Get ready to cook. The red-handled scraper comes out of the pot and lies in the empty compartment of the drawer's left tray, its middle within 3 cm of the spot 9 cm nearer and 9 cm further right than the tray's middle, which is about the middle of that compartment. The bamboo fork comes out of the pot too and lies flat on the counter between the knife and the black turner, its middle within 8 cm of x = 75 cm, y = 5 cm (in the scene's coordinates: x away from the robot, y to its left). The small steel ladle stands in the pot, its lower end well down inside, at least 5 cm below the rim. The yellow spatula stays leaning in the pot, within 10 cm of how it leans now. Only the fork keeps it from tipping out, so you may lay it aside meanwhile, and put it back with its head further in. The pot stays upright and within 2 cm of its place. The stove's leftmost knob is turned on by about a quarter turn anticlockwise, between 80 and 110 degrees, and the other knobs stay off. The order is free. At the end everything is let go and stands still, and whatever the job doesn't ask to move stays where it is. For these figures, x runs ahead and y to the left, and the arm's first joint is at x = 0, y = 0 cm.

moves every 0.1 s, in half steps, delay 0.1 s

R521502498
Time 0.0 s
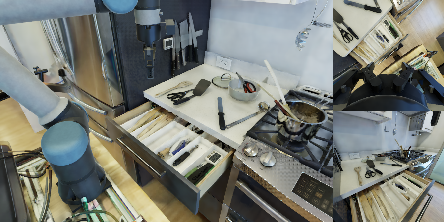C535 R488569411498600498506498400085

R544504497
R586508495500496500493
R614510493500494500493
R637514489500492500489
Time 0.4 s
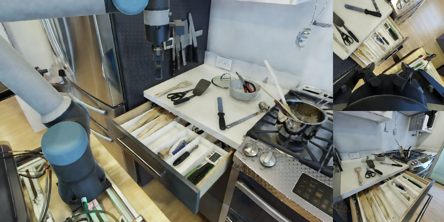C535 R498570410499600498507499400081

R644514487500494500495
R646516488500494500490
R647516489502494499494
R646516488502494499490
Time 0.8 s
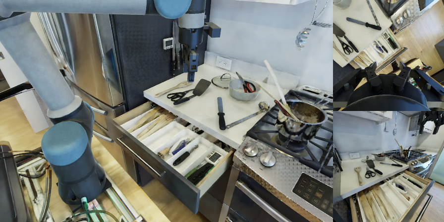C535 R524572409499600499511499401070

R646516488500494500495
R646516488500494500490
R647516489501492502494
R648516487501492502490
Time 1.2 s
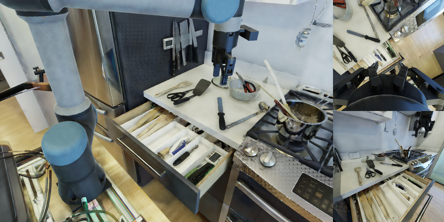C535 R551574407500600499515499401059

R646516488500494500495
R646518488500494500490
R645520489500494500495
R640528492499494503492
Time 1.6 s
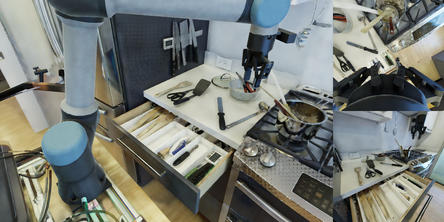C535 R578577405500600500520500402048

R630538496501496504500
R605548501500498507500
R581554505498498508500
R551548507498500508500
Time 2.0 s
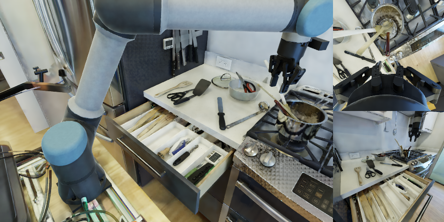C535 R599582405499600500522500402042

R536538507499500506500
R515522504
R506512501
R498506501
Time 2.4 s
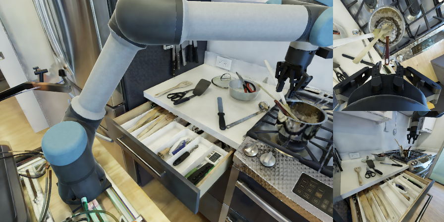C535 R606588406496600499522500402042

R498506501
R498506501
R498506501
R498504501
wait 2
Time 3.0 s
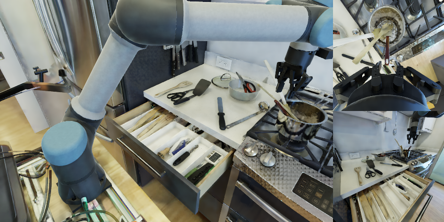C535 R606589406495600499522500402042

hold
R508524504498500511500
R516546509496502522500
R525574512493502529500
R525586512493502529500
R517576508495500518500
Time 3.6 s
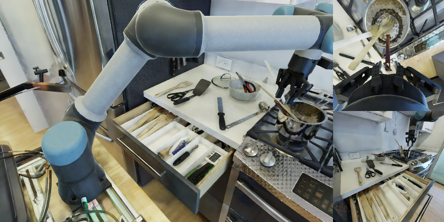C535 R609598408482598496521500402042

R508556504498500508500
R500526500500500500460
R500510500500500500460
R500500500500500500460
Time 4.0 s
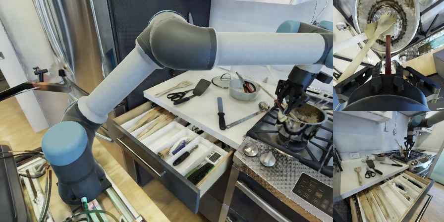C535 R611607408476597495521500402032

R500498500500500500475
R500498500500500500482
R500498500500500500482
R500498500500500500482
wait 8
R504490502499500506490
R508480502498500511490
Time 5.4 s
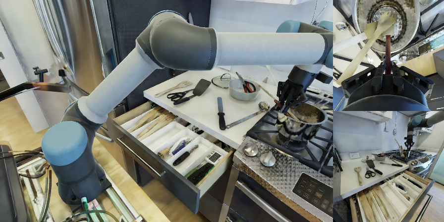C535 R610607408476597495521500402018

R494462499497500509490
R475454495
R453438491
R446424488
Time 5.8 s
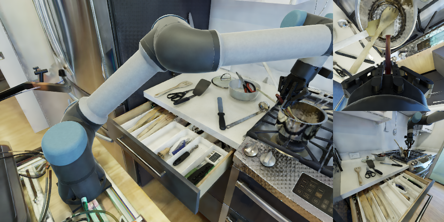C535 R608600408471596494521500402018

R428400483
R419384480
R396392486502498499490
R385410494502496496490
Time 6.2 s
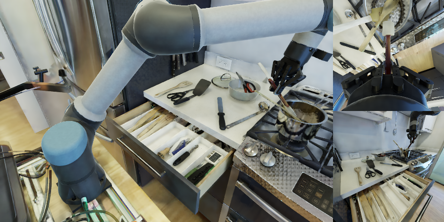C535 R595583406471596493522500402018

R368460515504490495490
R362498531504484492490
R356530544504482492490
R359532545503482491490
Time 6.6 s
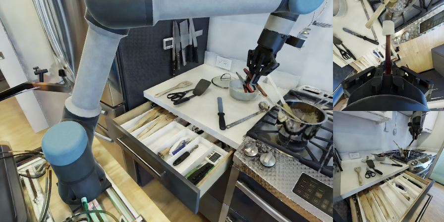C535 R572576409475597494528501404018

R360534547503482491490
R359536545505482489490
R357536546505482489490
R357536546505482489490
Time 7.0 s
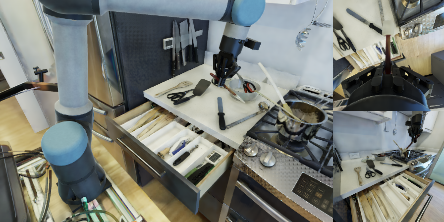C535 R546583417482598493539501408018

R357536546503480491490
R359538545504482492490
R362546546504482492490
R363554544506482491490
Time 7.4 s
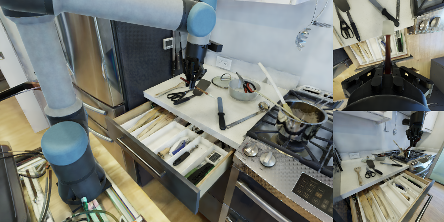C535 R521590426488599494550501413018

R369568543505480489490
R376578541506482491490
R392600537504482492490
R405614531504484492490
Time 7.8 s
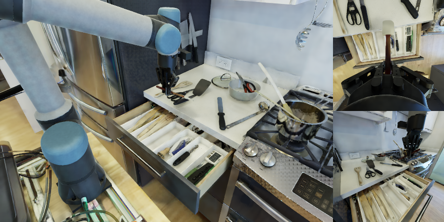C535 R498602434494600496560500420018

R425632524504484492490
R437638521505486494490
R455644516505488497490
R466642514503490498490
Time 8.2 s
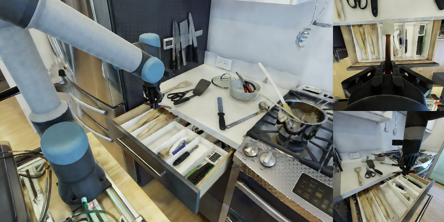C535 R485625439500600500567500426018

R484626508
R493608504
R500576500
R497556499
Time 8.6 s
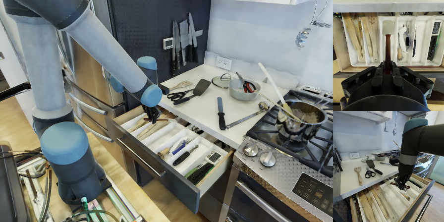C535 R483647441501600501570500428018

R496526498
R496514498
R498502497
R498502497
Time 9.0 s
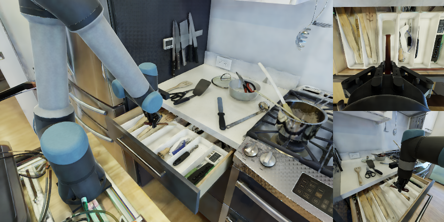C535 R483651441500600501570500428018

R498502497
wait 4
R500520500502500496490
R501542502507502493490
R501568502511502488490
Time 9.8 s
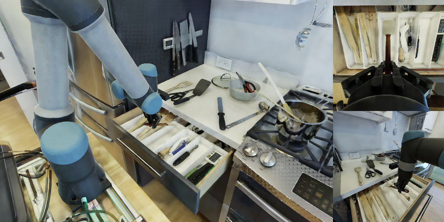C535 R483654441502600502570500428018

R501580502513502487490
R502582499516500484490
R500578500518500483490
R500572500520500479490
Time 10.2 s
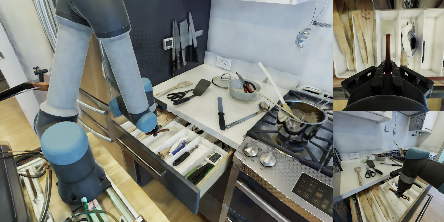C535 R483666441509599509569500428018

R500572500520500479490
R500558500518500480490
R499548498514500485490
R499526498507500493514
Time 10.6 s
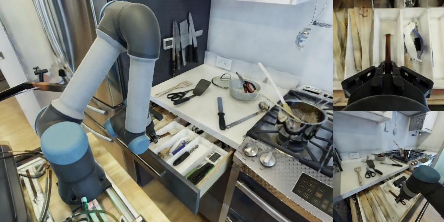C535 R483679442523595523569500428018

R499514498503500498512
R500500500500500500512
R500500500500500500505
hold
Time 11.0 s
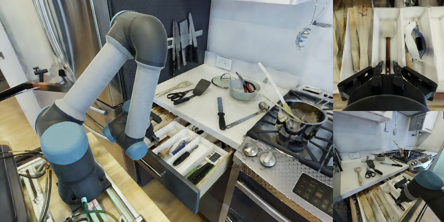C535 R483681441526593525569500428030

hold
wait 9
R500478500
R500454500
R500404500
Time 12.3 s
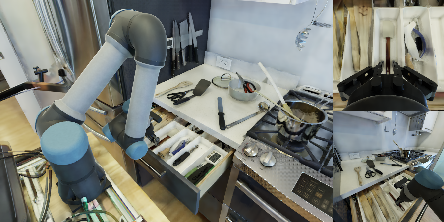C535 R483681441525594525569500428030

R500374500
R508348502502504499500
R518346502500508500500
R543348502501518502500
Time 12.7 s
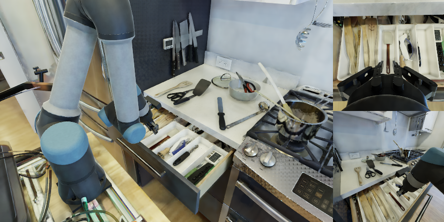C535 R484657441525594524568500427030

R563354501502526503500
R590368501503536505500
R603376502503542505500
R613384503503546505505
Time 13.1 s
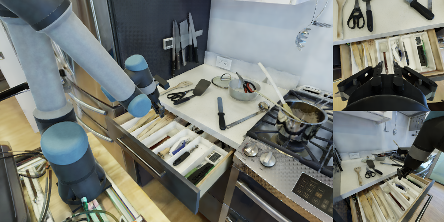C535 R492635441526594521558502418030

R612386501503548505505
R614386500502548506505
R615384502502548506500
R615384502504546507500
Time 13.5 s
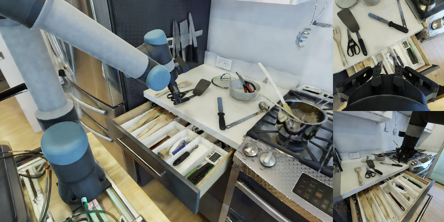C535 R512615441527595514531505405035

R615386502504546507500
R616388501504548507500
R619392504503550508500
R625400509503552508505
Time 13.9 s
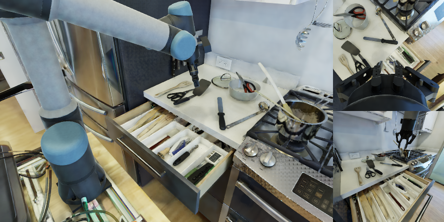C535 R535592442526596508498508400036

R630410513504552509505
R637426520507554510505
R643438526507556510500
R647460535508558512500
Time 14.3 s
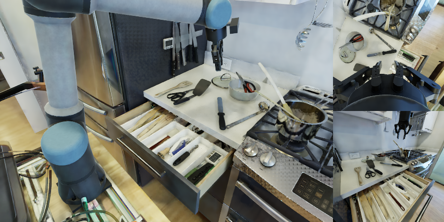C535 R559576445521598502464510407041

R649474541508558512500
R647492545511556512500
R644500548511556512500
R622504541510548510500
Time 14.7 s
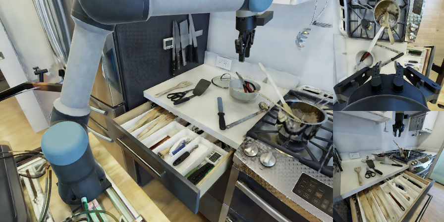C535 R585572452514599501433510426042

R606504535508540509500
R573502523506526505500
R556502518505520504500
R527502508501510502500
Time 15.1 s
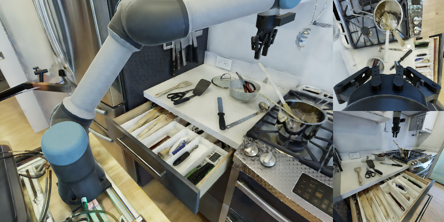C535 R602572458509600503417510444042

R514502503
hold
hold
hold
